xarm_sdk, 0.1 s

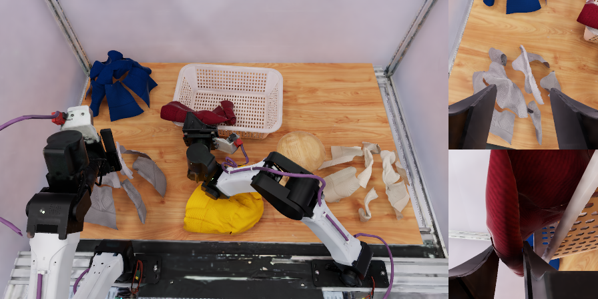R 412 134 145, 100 -5 3, 3 -10 -99, 25. L 216 327 281, 87 16 -46, 18 -98 -1, 60. Camera -170 13 951, 51 3 -86, 2 -100 -2
right.set_servo_cartesian([412.5, 134.1, 144.8, -88.2, -5.7, -92.9])
right.set_gripper_position(251)
left.set_servo_cartesian([215.8, 327.4, 281.1, -179.4, -62.6, 9.7])
left.set_gripper_position(588)

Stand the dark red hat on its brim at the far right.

right.set_servo_cartesian([412.7, 134.3, 154.6, -88.2, -5.8, -92.9])
right.set_gripper_position(0)
left.set_gripper_position(589)
